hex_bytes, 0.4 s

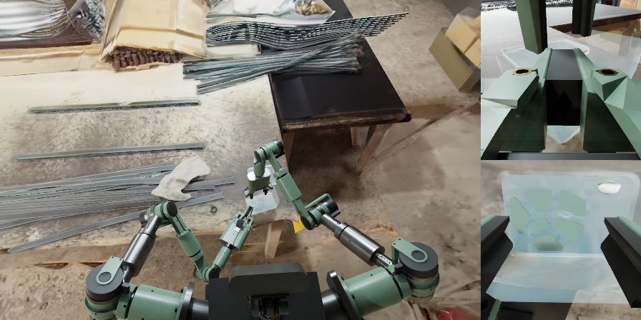R 55 1236 609, 1 100 0, 95 -1 30, 58. L 14 1233 530, 46 14 88, 89 0 -46, 0. Camera 1321, -2 84 55, 100 2 0

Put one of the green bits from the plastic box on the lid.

80083B8BB80B7EA8074DB7797FA813800800800FFF
